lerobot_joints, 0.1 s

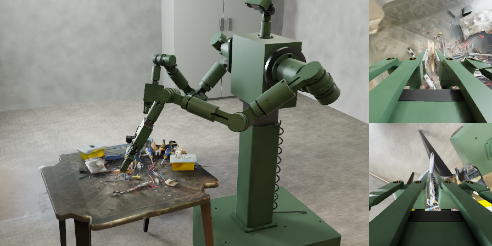R joints 130 -85 76 102 28 -122 -18, 434 -368 77, 21 22 -95, -73 69 0, 8. L joints -137 -112 130 -55 -2 78 -29, 673 95 88, 46 -14 -88, -29 -96 0, 14. Camera 992 1674 860, -32 -88 -34, -94 34 0
{"right_j1.pos": 130.3, "right_j2.pos": -84.9, "right_j3.pos": 75.7, "right_j4.pos": 101.9, "right_j5.pos": 28.3, "right_j6.pos": -122.1, "right_j7.pos": -18.2, "right_grip.pos": 9, "left_j1.pos": -136.7, "left_j2.pos": -112.1, "left_j3.pos": 129.8, "left_j4.pos": -55.1, "left_j5.pos": -1.9, "left_j6.pos": 78.0, "left_j7.pos": -29.2, "left_grip.pos": 16}

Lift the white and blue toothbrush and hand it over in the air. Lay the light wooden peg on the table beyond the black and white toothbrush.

{"right_j1.pos": 130.3, "right_j2.pos": -84.9, "right_j3.pos": 75.7, "right_j4.pos": 101.9, "right_j5.pos": 28.3, "right_j6.pos": -122.1, "right_j7.pos": -18.2, "right_grip.pos": 1, "left_j1.pos": -140.6, "left_j2.pos": -103.0, "left_j3.pos": 123.3, "left_j4.pos": -45.5, "left_j5.pos": -5.1, "left_j6.pos": 68.8, "left_j7.pos": -27.1, "left_grip.pos": 10}
